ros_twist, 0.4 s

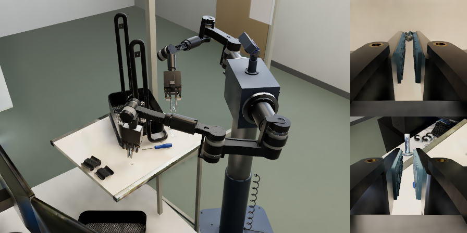R 380 -38 207, 5 81 -58, 100 -7 -1, 11. L 613 128 53, 11 -19 -97, -93 31 -17, 8. Camera 539 1559 1251, -9 -82 -56, -99 10 0

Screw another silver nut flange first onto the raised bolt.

right_twist: {linear: {x: 0.000, y: 0.000, z: 0.000}, angular: {x: 0.00, y: 0.00, z: 0.00}}
right_gripper: {position: 0.000}
left_twist: {linear: {x: 0.003, y: 0.003, z: 0.000}, angular: {x: -0.19, y: 0.32, z: 1.54}}
left_gripper: {position: 0.000}
